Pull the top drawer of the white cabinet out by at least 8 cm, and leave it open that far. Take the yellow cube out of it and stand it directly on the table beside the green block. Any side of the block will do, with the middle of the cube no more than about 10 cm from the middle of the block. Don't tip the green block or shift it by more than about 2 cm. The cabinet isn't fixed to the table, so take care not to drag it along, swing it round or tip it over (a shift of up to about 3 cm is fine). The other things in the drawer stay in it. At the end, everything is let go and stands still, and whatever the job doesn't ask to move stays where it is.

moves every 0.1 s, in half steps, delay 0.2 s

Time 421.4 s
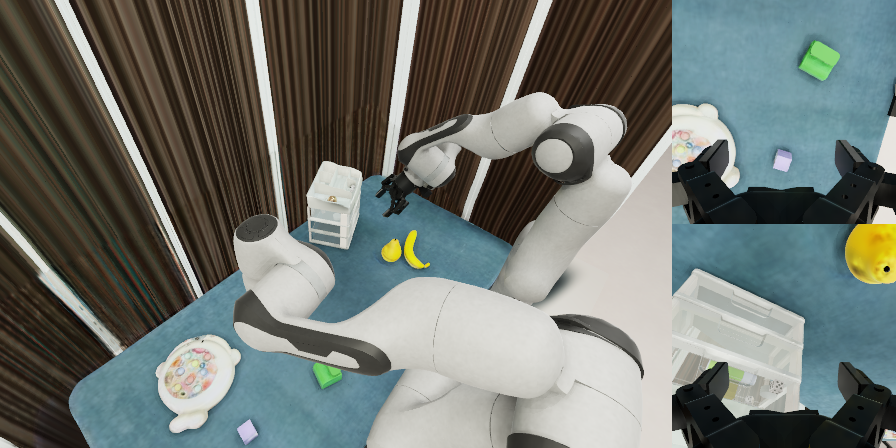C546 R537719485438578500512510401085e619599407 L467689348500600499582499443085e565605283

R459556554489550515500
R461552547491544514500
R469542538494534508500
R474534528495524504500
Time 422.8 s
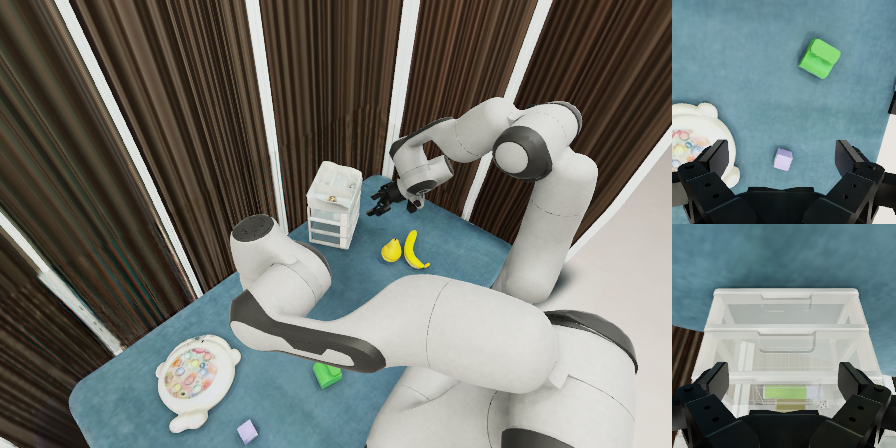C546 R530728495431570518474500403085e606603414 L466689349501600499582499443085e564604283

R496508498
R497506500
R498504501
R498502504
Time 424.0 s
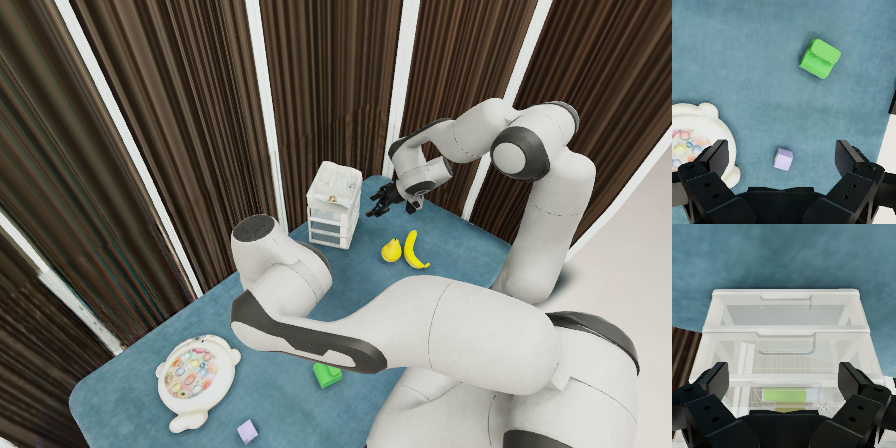C546 R529729495431570519474500403085e605603415 L466689348500600499582499443085e565604283

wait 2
R490502504500500497460
R477502507500500494460
R463500509499500496460
R453498509497500497465
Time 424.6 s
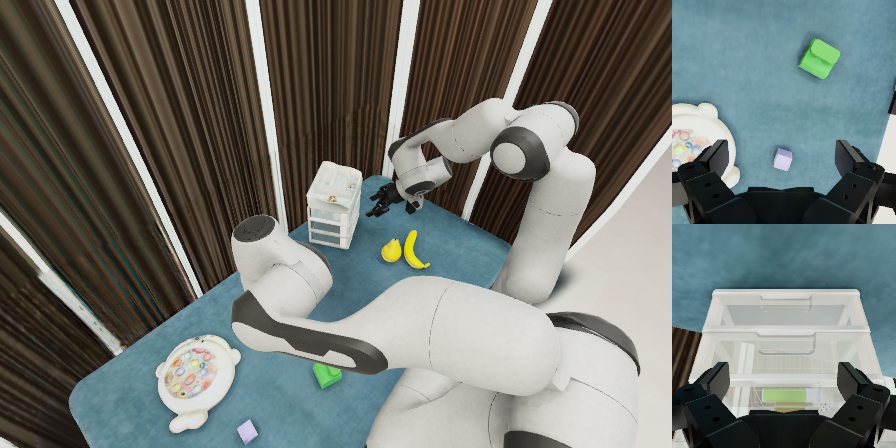C546 R529729495432571519474501403068e604603415 L466689348500600499582499443085e565605283

R457500511497500497480
R465500512497502497491
R474502512
R476502513
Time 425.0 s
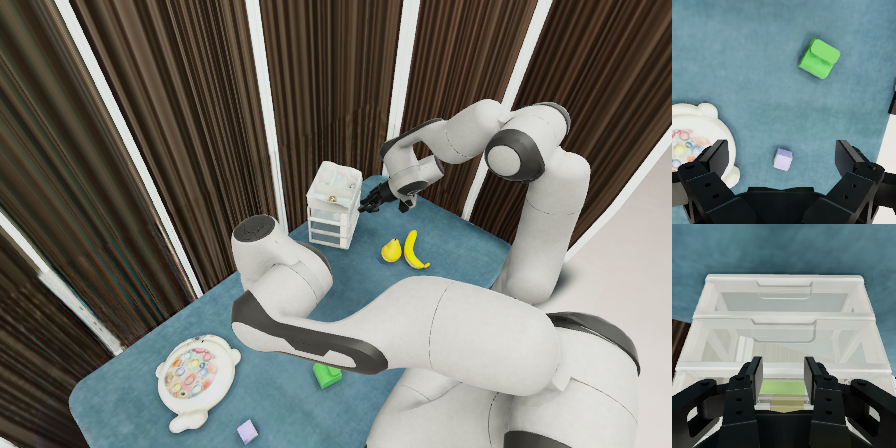C546 R522728496432571519474501403033e601605415 L466689348500600499582499443085e565605283

R478500511
R479500510
R488496505498500501500
R497494500497498503500
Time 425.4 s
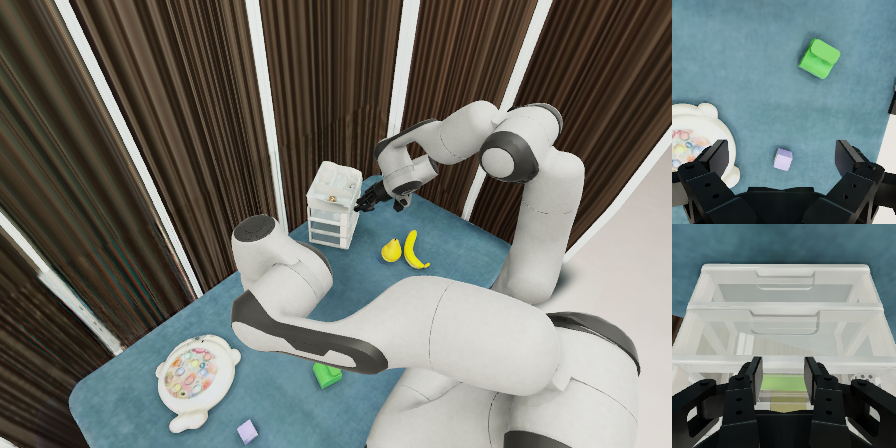C546 R518729497433571519474501404034e598606416 L466689348500600499582499443085e565605283

R500494500
R500494500
R500494500
R500494500
R500494500
R500494500
R500494500
R503494500
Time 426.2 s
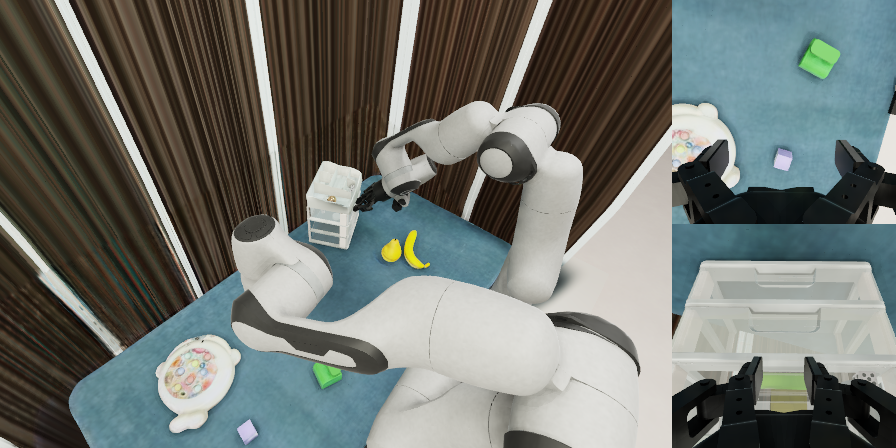C546 R518728497432571519474501403034e598606416 L466689348500600499582499443085e565605283

R503494500
R503496500
R503496500
R503496500
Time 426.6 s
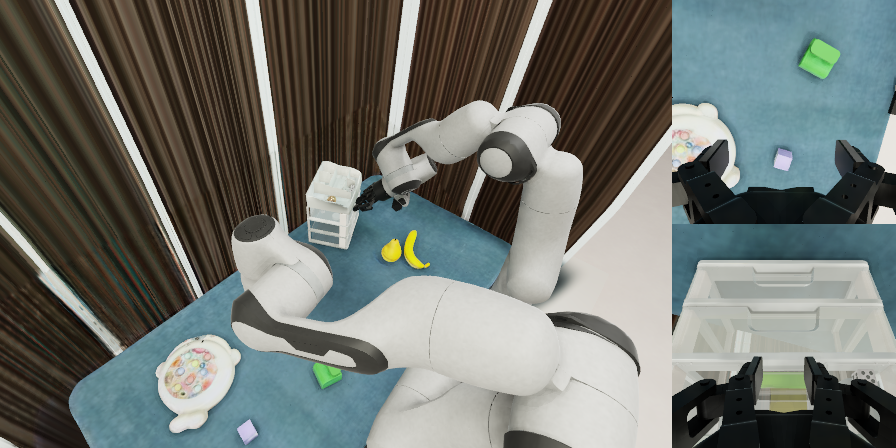C546 R517728497432571518474499403034e598606416 L466689348500600499582499443085e565605283

R503496500
R502496499500500500532
R502496499500500500532
R502496499500500500531
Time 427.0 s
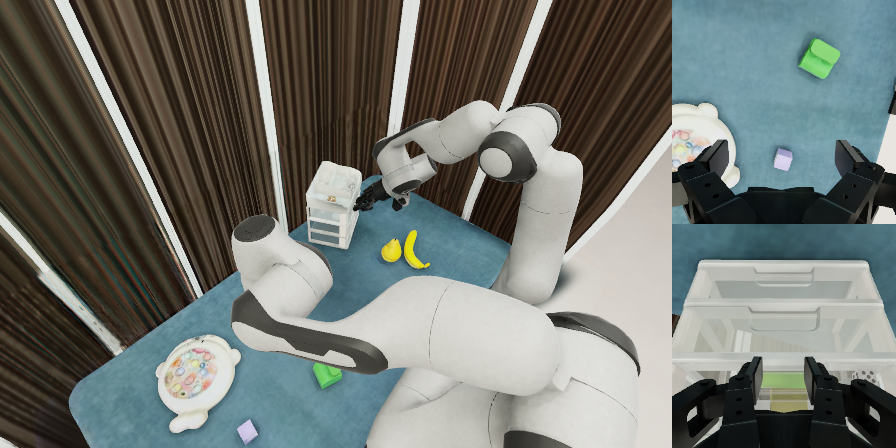C546 R518728497432571518474500403035e598606416 L466689348500600499582499443085e565605283

R502498499500500500521
R500498497500500500512
R499496498501500502511
R506492495501500502511
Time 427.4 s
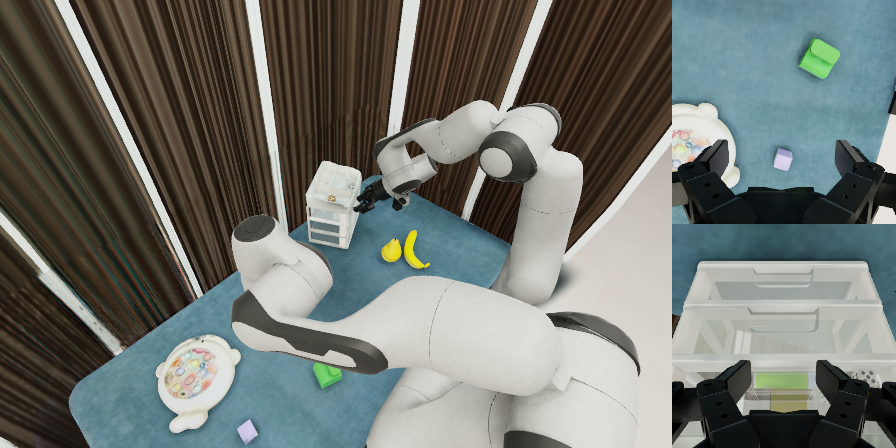C546 R518728497432571518474499403055e599606416 L466689348500600499582499443085e565605283

R513488491501498504511
R525488486501498504511
R537488484501498504511
R550488481501498504511
R558488479501496504511
R564488476501496504511
R567488474501496504511
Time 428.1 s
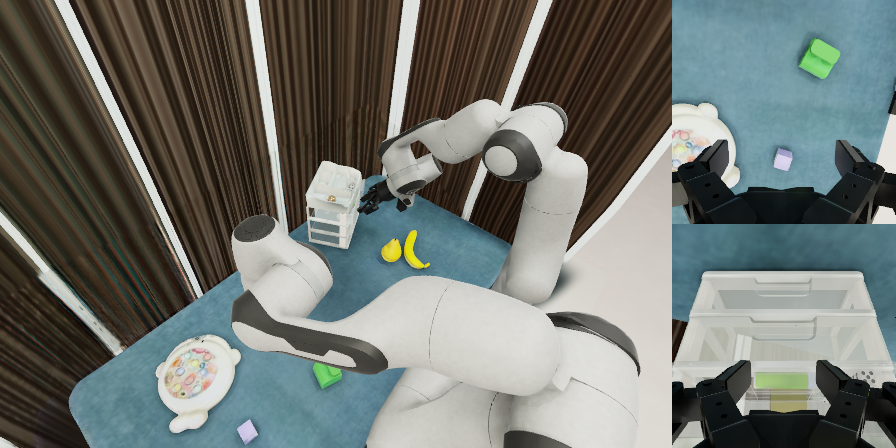C546 R523728496432571517475499403055e602604415 L466689348500600499582499443085e565605283

R569488472503496503511
R569488472503498503511
R566488472503498503511
R564488473503496503511
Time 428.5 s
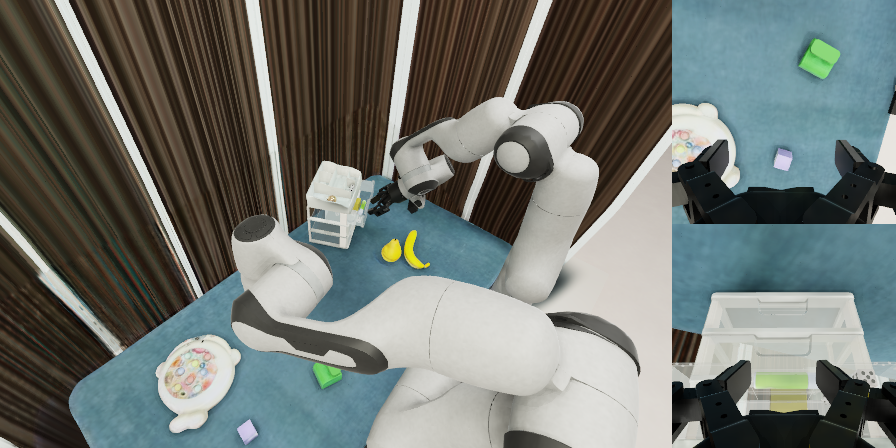C546 R533728493432571517475499403055e608602413 L466689348500600499582499443085e565605283

R558488476501496504511
R550488478501496504511
R537488481502496506511
R524488485504498505511
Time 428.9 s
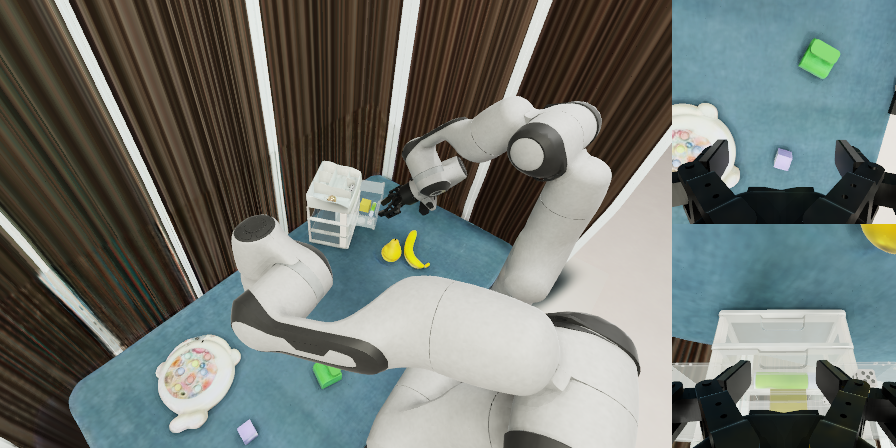C546 R542728491432571517475499403055e613600411 L466689348500600499582499443085e565605283

R509492492503500503496
R497496500503502500500
R494496502503502500489
R494496502503502500492
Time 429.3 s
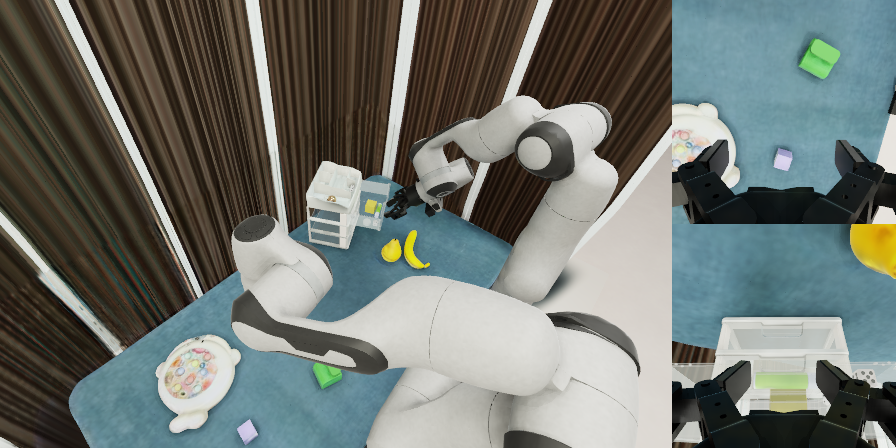C546 R545728490432571517475499403051e616600410 L466689348500600499582499443085e565605283

R505494496500502494493
R515490490499502490500
R528480486497502481518
R537470481496500477518
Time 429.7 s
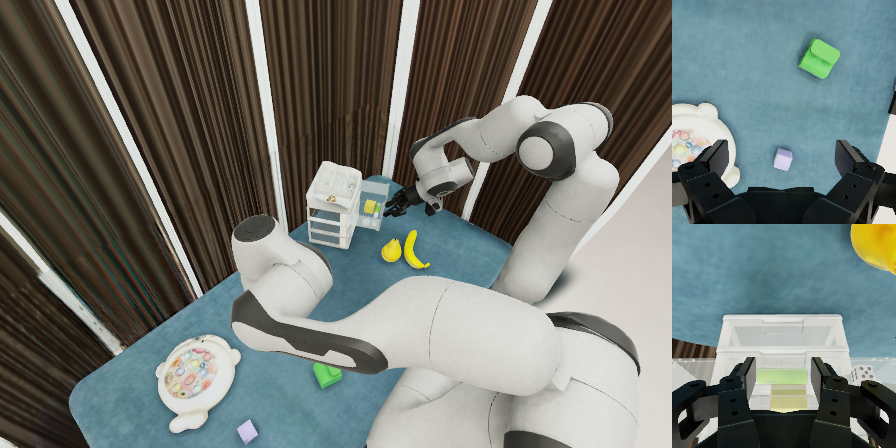C546 R545727490432572518474499403043e618599409 L466689348500600499582499443085e565605283

R524436482496502477517
R514406485496502480505
R473412494495502476500
R469440498497502479500
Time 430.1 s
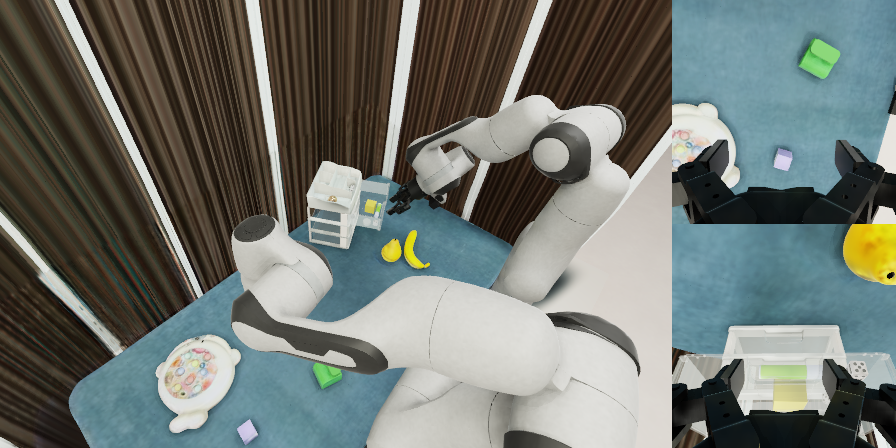C546 R549720490442580514475499403061e623598404 L466689348500600499582499443085e565605283

R444466506494502471500
R457494511493502474500
R439516518491502471500
R426536527490502467500
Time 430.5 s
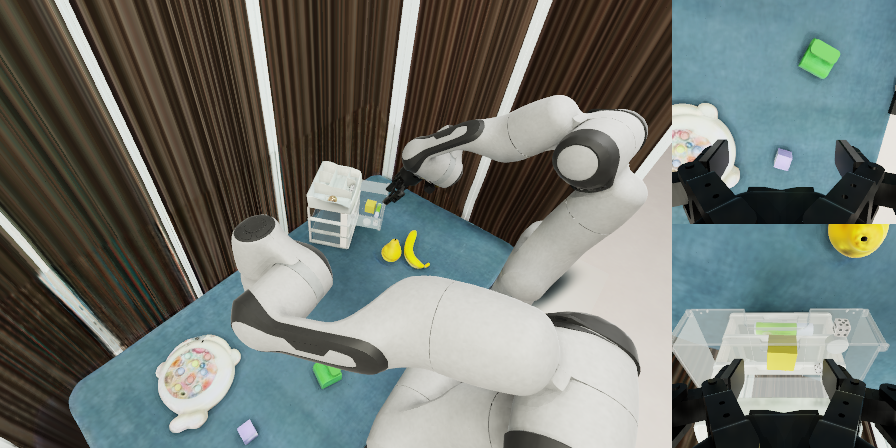C546 R542709488452587513474500403061e627597400 L466689348500600499582499443085e565605283

R429546528489500469500
R433548529492500475500
R457540524495500485500
R480530520496500493500
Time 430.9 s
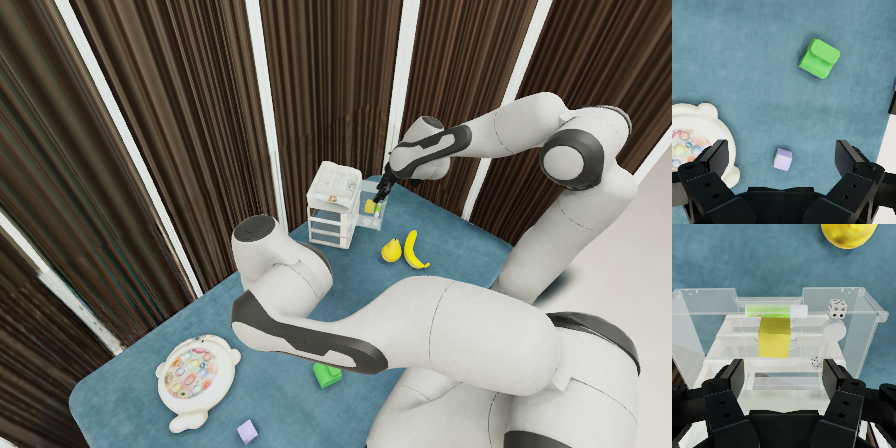C546 R533710489464593510474501403061e621598402 L466689348500600499582499443085e565605283

R495522512
R501514510
R498512507
R497512505
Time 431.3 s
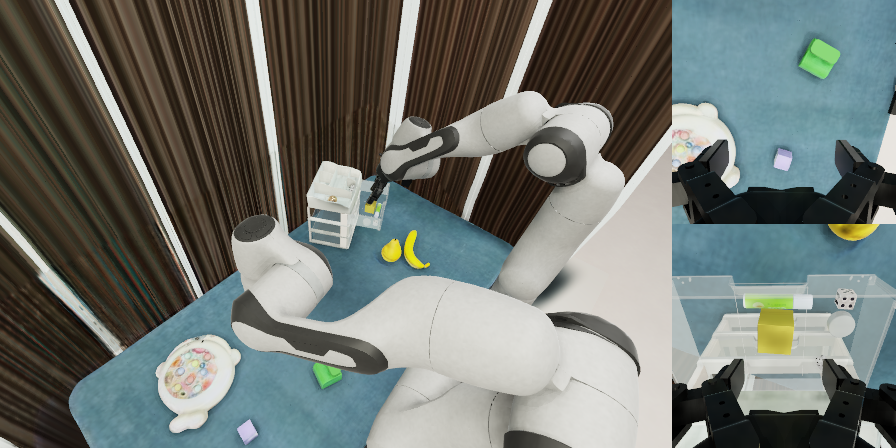C546 R531712491466593510474501403061e617599406 L466689348500600499582499443085e565605283

R497512505
R497512505
R495512507
R495512507
R494510505
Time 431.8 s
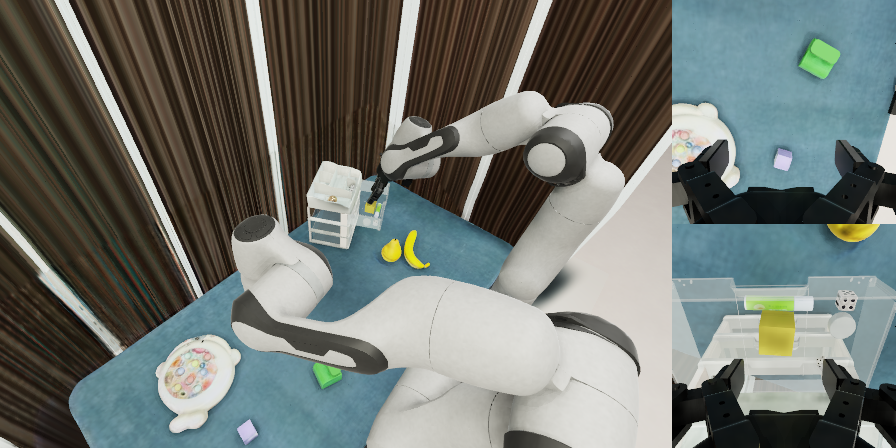C546 R531712491466594509474500404061e616599406 L466689348500600499582499443085e565605283

R495508504
R498504501
hold
hold
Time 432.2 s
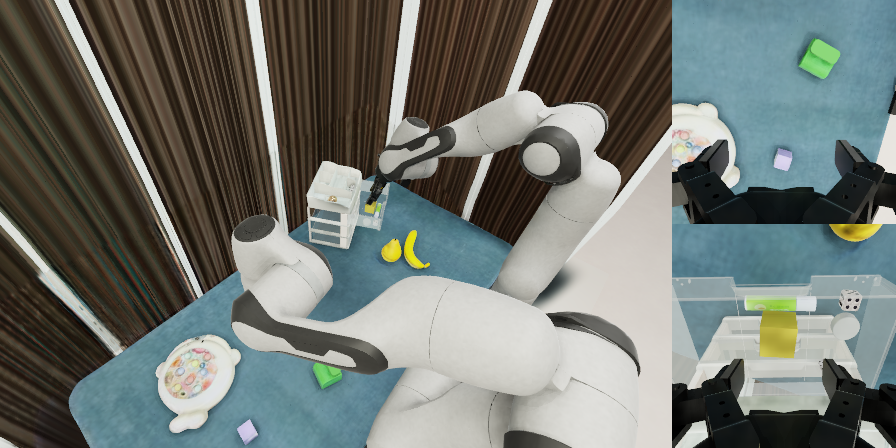C546 R530714492467594509474500403061e615599407 L466689348500600499582499443085e565605283

R502496499
R502496499
R502496499
R502496499
R502496499
R502496499
R502496499
R503500500498502494500
R503504503495504488500
R504508505493508480500
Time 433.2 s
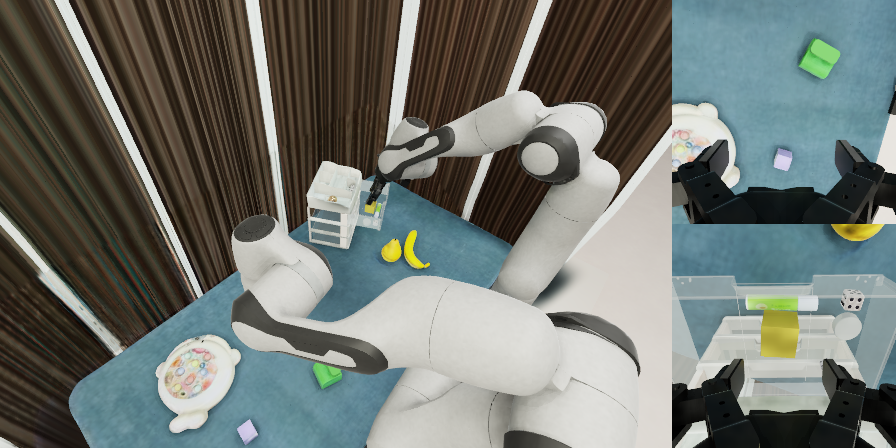C546 R530714492467594509475500403061e615599408 L466689348500600499582499443085e565605283

R502512506492512475500
R501516507491512471500
R498522510491514468500
R495526510492514470500
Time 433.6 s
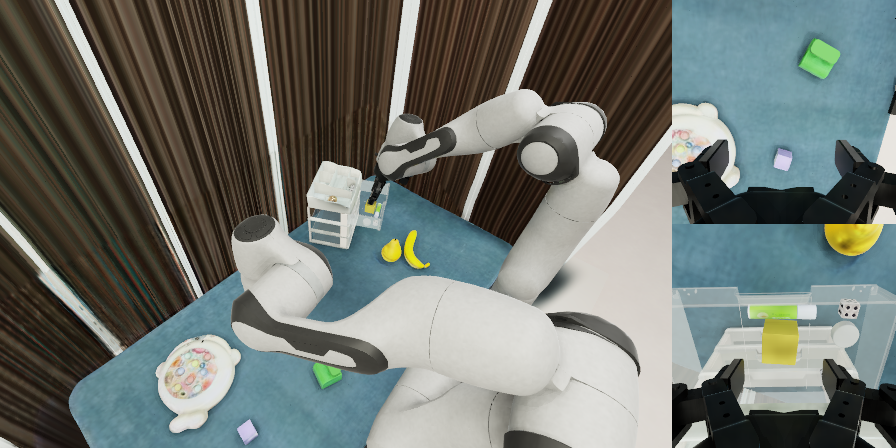C546 R532714492478597506472500404061e614600409 L466689348500600499582499443085e565605283

R492528512492512470500
R488540508494508484500
R485550505498506494500
R487556503
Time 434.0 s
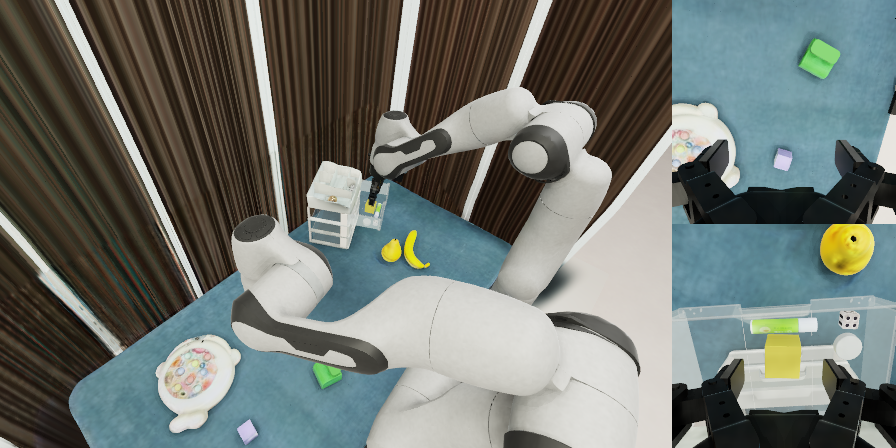C546 R533716492492600503469500405061e610601411 L466689348500600499582499443085e565605283

R486558502
R487554501
R486550499
R489536496500504500460
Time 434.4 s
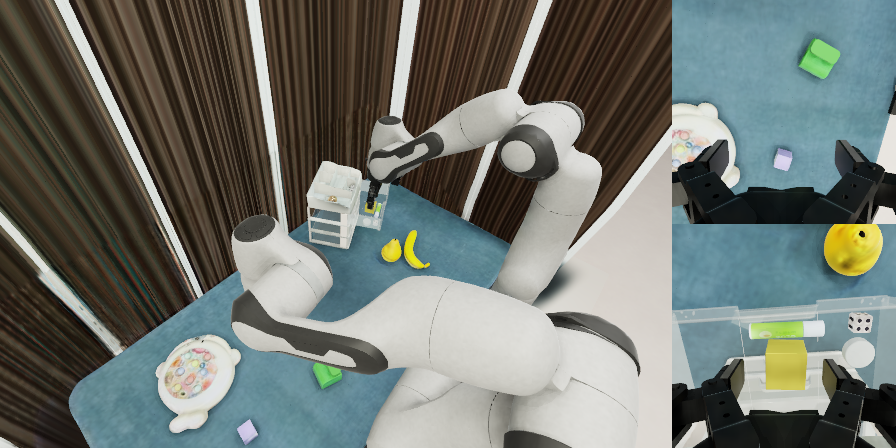C546 R533722493493600503468500405061e607602415 L466689348500600499582499443085e565605283

R493522495499506498460
R493514495500506500460
R492508497500506500460
R492508497500504500469
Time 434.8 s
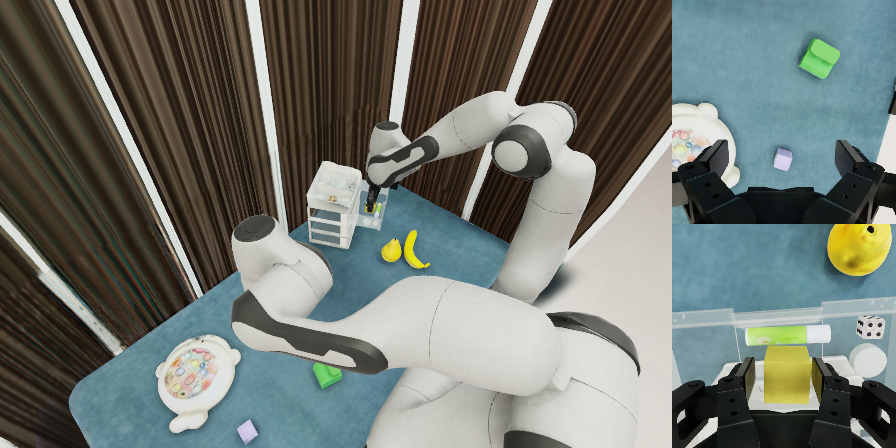C546 R533726493494600502468500405030e605603416 L466689348500600499582499443085e565605283

R492508497500504500469
R495496497500504500469
R497482497500506497490
R499452496
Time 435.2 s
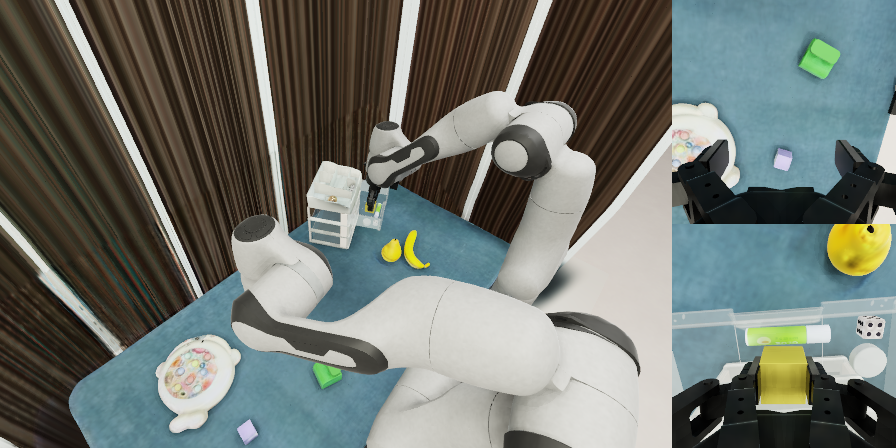C546 R533726493494600502468500405030e605603416 L466689348500600499582499443085e565605283

R503422495
R505398493
R509386492
R511406491
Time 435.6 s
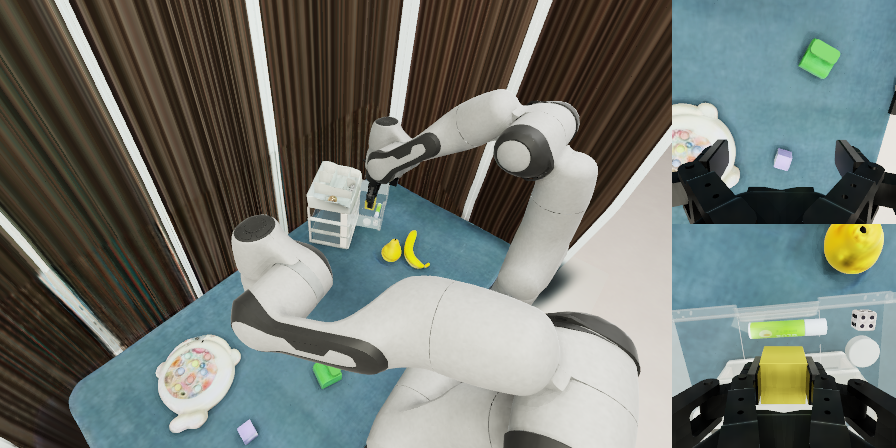C546 R532719493494600502467500406030e607602414 L466689348500600499582499443085e565605283

R512432492
R509468495502502499490
R505492496
R506504498
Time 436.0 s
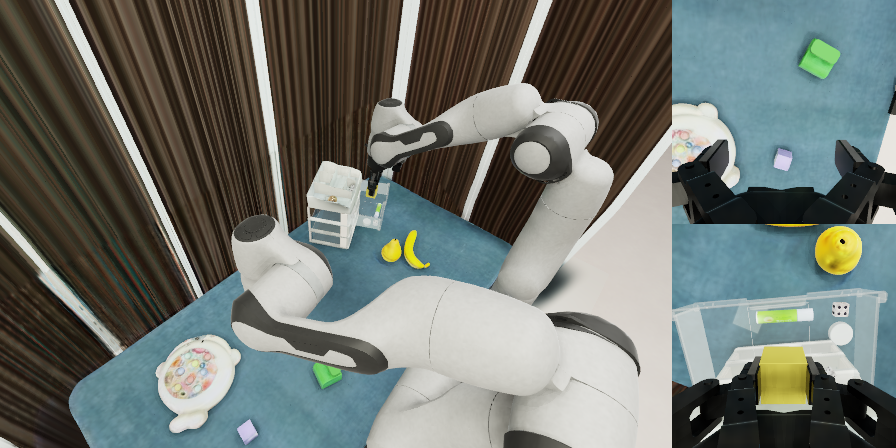C546 R532706493493600502467500406030e612600410 L466689348500600499582499443085e565605283

R506506498
R506506498
R506506498
R506506498
R505506496
R503504497
R500504497
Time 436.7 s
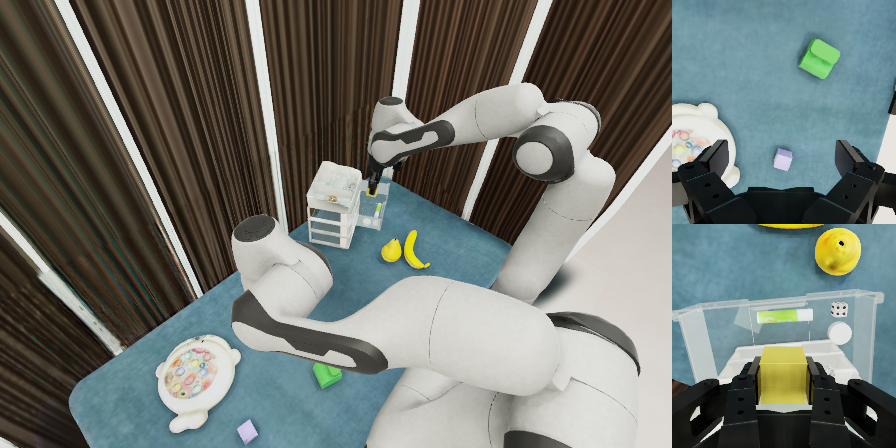C546 R533706493494600503466500406030e613600409 L466689348500600499582499443085e565605283

hold
hold
hold
hold
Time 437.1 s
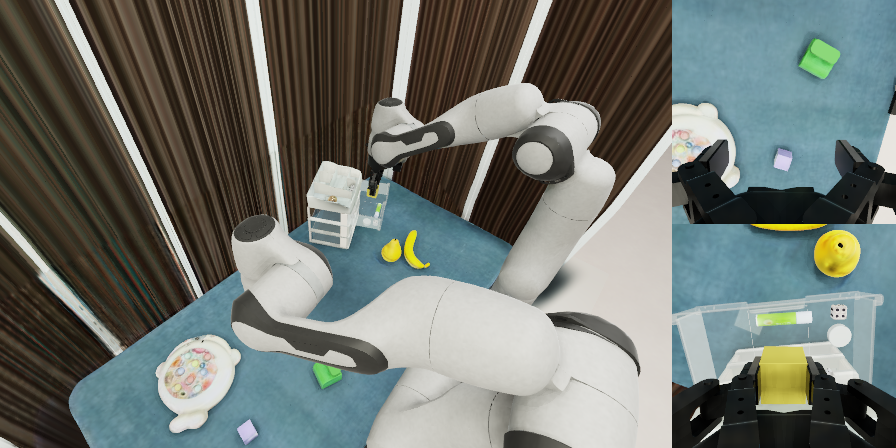C546 R533706492494600503466501406030e613600409 L466689348500600499582499443085e565605283

hold
R498498489501498502490
R496498474
R493498443503494503490
R488496415503490503490
R483492377504486505490
R481486350502482506490
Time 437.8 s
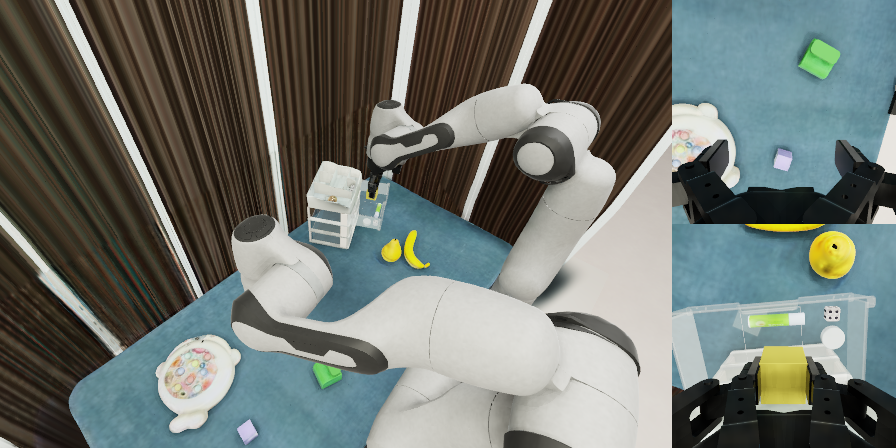C546 R532708487495600502468500405030e614599407 L466689348500600499582499443085e565605283

R482484333502482506490
R482484327502480506490
R484486329502480506490
R485490330501482507490
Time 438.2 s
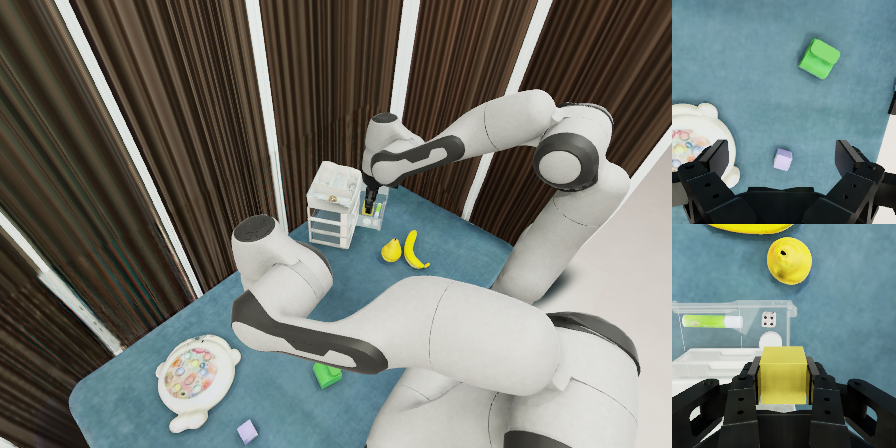C546 R527707465495600501478500403030e619598400 L466689348500600499582499443085e565605283

R485492333501482507490
R485492336498482507490
R483492334498482507490
R482492336498482507490
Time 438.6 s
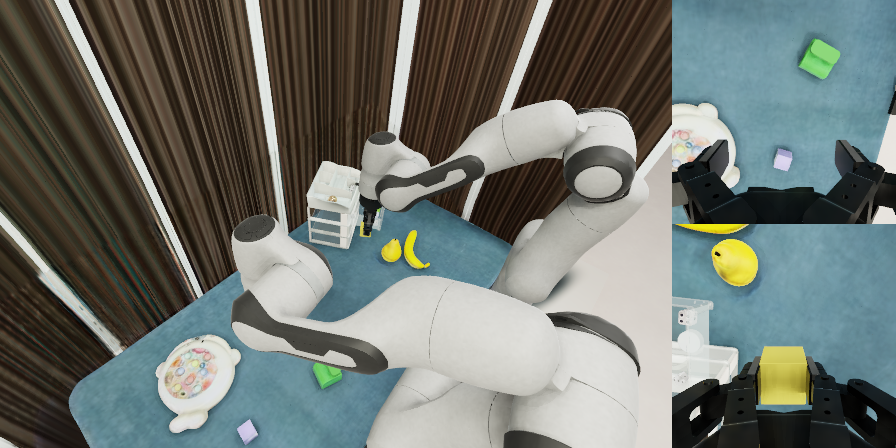C546 R524707440495600502489501401030e626597392 L466689348500600499582499443085e565605283

R479492335497482505490
R478492334495482507490
R473494335494482505490
R471496335494482502490
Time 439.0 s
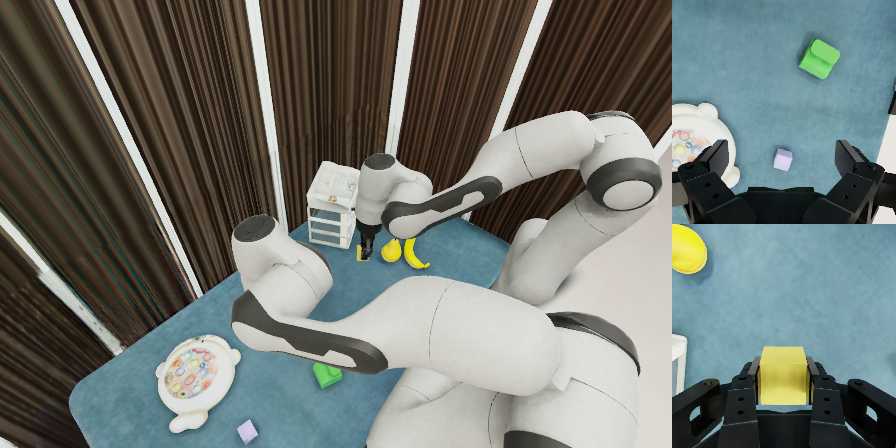C546 R520707415495600502500501400030e629597388 L466689348500600499582499443085e565605283

R471496335494482502490
R468496335494482502490
R462506337495480504490
R459522340495480504490
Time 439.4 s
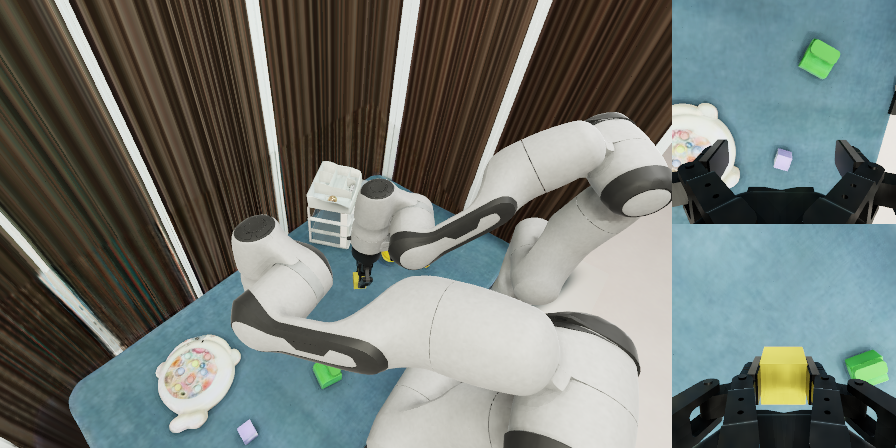C546 R517707391494600502511502401030e630598385 L466689348500600499582499443085e565605283

R459560355494476502490
R464594370494474500490
R469632410494472500490
R474656440493472498490
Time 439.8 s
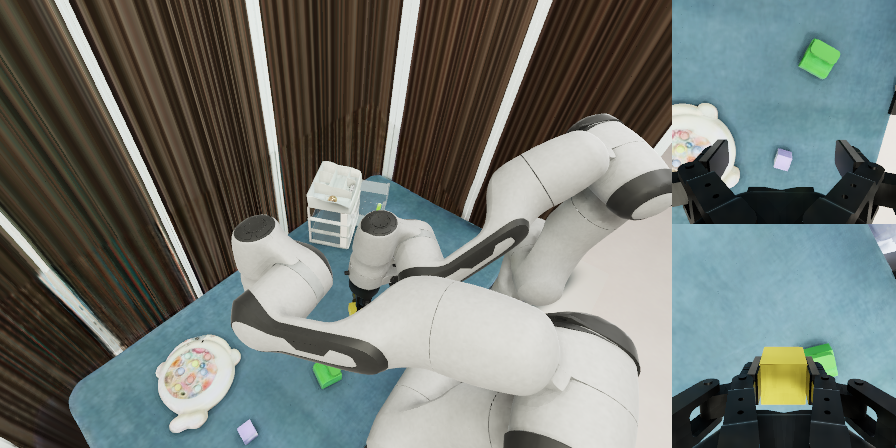C546 R514711368492600501523503403030e623598385 L466689348500600499582499443085e565605283

R479670470493474498490
R485676486495476497490
R486660491495480497490
R485644492493482498490
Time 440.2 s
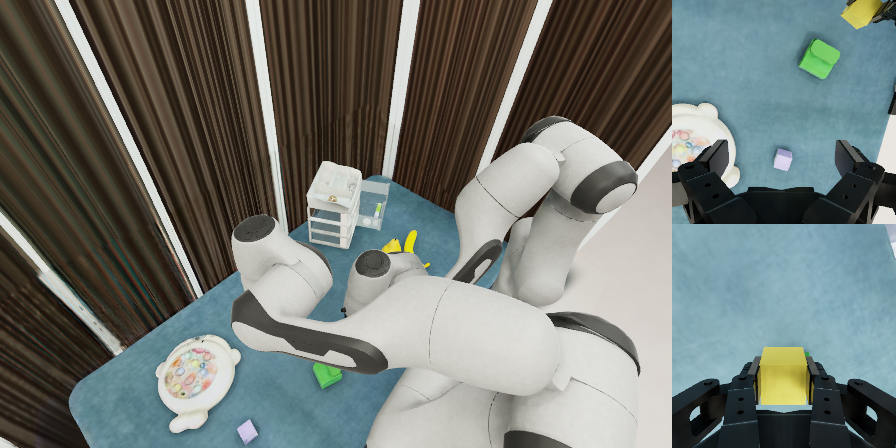C546 R512734362492600500537503407030e605601389 L466689348500600499582499443085e565605283

R482608492494488500490
R481578490496492501490
R477548488
R477530488
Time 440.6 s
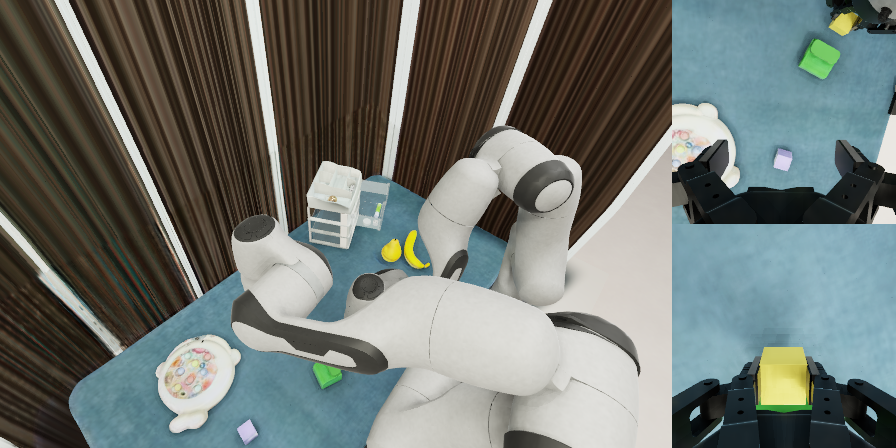C546 R513754362494600498545501411030e589607393 L466689348500600499582499443085e565605283

R478522490
R479520491
R485512495
R489506496496500501490
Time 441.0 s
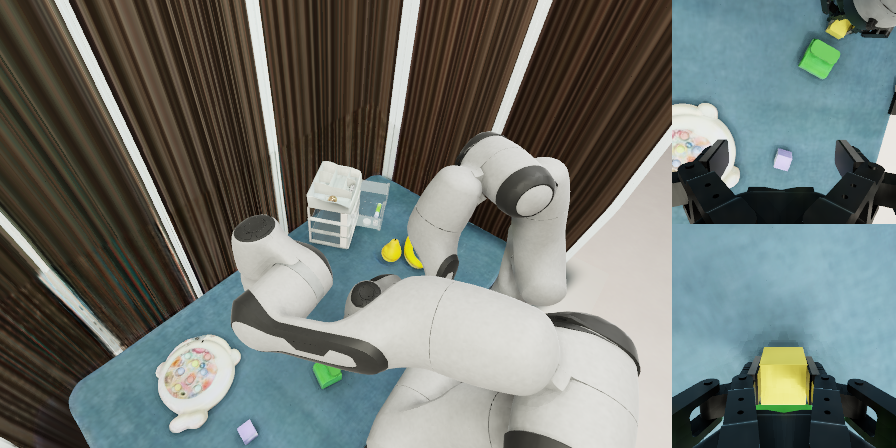C546 R512758362494600499546502411030e583610394 L466689348500600499582499443085e565605283

R489502496
R489502496
R489502496
R489502496
R489502496
R492502497
R495502497
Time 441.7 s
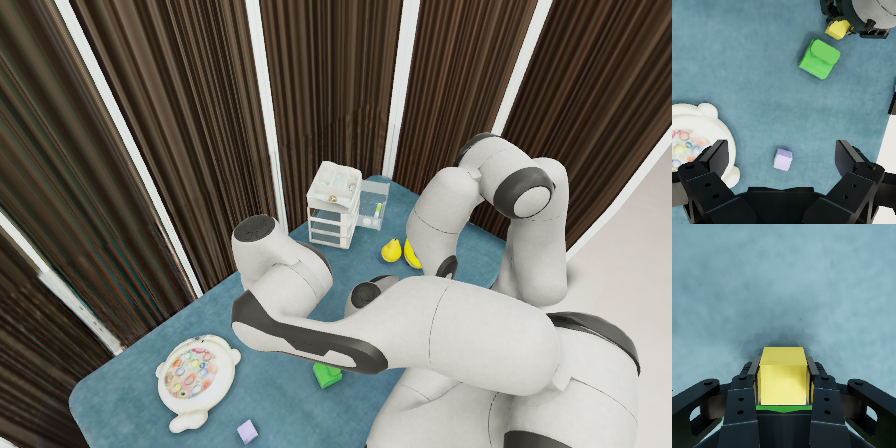C546 R512759362493600498546501411030e583610394 L466689348500600499582499443085e565605283

R497502497
hold
hold
hold
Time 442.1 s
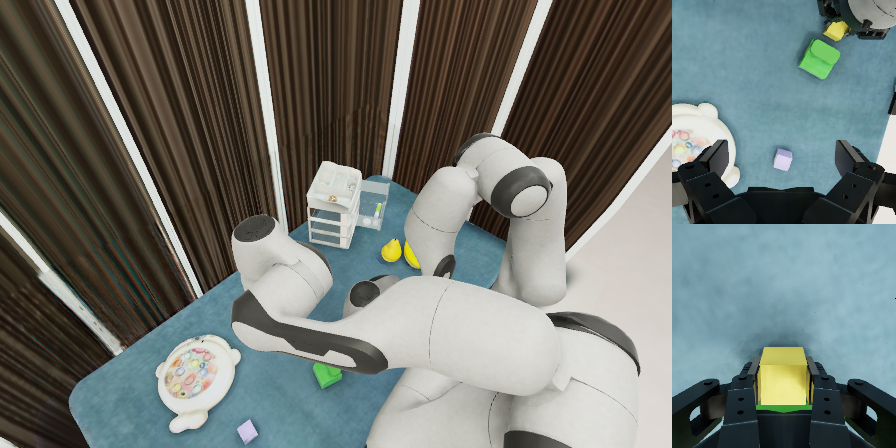C546 R511759361493600497546501411030e582611394 L466689348500600499582499443085e565605283

hold
R500500497499500498531
R500500497500500500531
R502500499502500499531
